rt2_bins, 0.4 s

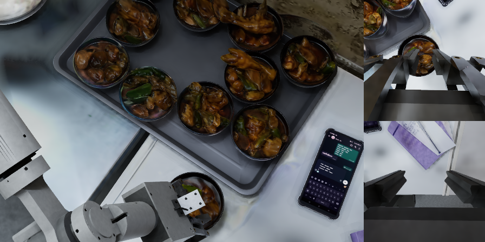R 406 -474 178, 3 1 -100, 0 -100 -1, 74. L 412 -78 81, 40 -17 -90, -51 -86 -6, 27. Camera 236 -162 1043, 29 19 -94, 55 -84 0

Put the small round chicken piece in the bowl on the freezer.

0 128 128 128 128 128 128 0 128 128 125 128 128 128 171
